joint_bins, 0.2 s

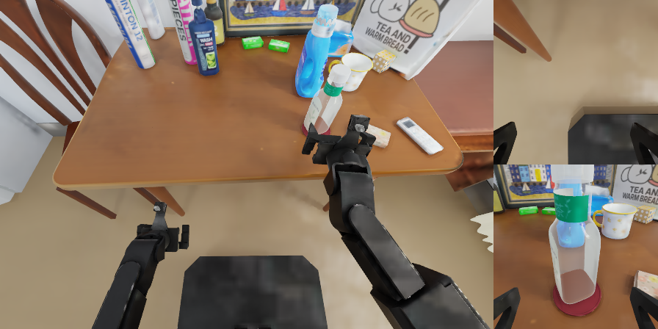R joints 3 16 26 -112 -5 -35 25, 536 -189 108, 98 -9 -17, -9 -100 0, 99. L joints -23 -9 2 93 8 -2 -42, 353 267 -170, 48 1 -88, -2 -100 -2, 99. Torso joints 80. Base. Camera 221 26 487, 49 -1 -87, -1 -100 0

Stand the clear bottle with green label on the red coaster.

done
